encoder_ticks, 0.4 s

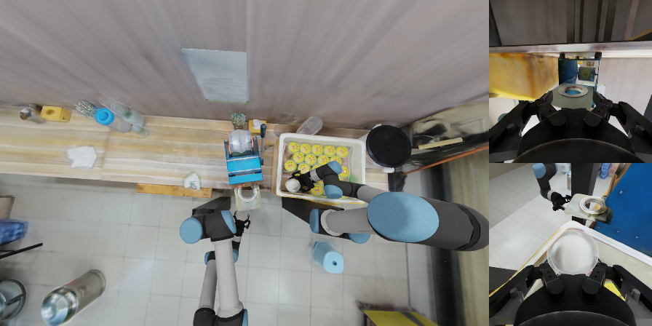R joints -191 -75 154 -141 -60 -137, 218 -180 258, -31 56 -77, 87 49 0, 72. L joints -350 -11 125 -110 -66 -1, 9 163 104, 97 -25 5, 25 97 0, 85. Camera 215 137 1280, 15 1 -99, 0 -100 -1
-120,1192,3797,449,1362,487,72,-1940,1921,3466,798,1300,2031,85

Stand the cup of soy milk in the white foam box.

-124,1254,3796,398,1356,478,72,-1940,1921,3466,798,1300,2031,85
